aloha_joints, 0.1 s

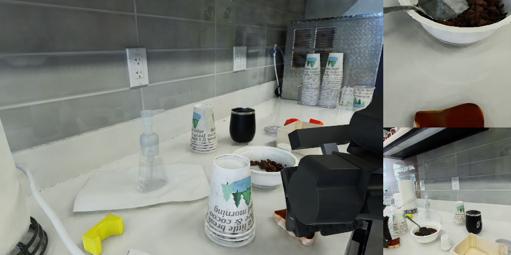R joints 59 92 54 -48 55 84, 236 177 17, 72 -38 -58, -46 -89 0, 51. Camera 72 540 315, 76 -57 -31, -61 -79 -3
[1.038, 1.606, 0.950, -0.837, 0.952, 1.474, 0.68]

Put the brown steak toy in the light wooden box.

[1.038, 1.599, 0.957, -0.844, 0.950, 1.474, 0.40]
